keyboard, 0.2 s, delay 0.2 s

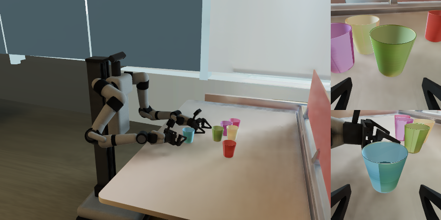R 88 758 1621, 76 18 62, 63 -1 -78, 89. L 266 770 1743, 81 19 -56, -57 -1 -82, 89. Base. Camera 821, 0 34 94, 100 0 0

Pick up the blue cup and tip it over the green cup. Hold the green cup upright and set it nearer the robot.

L> f1 x1
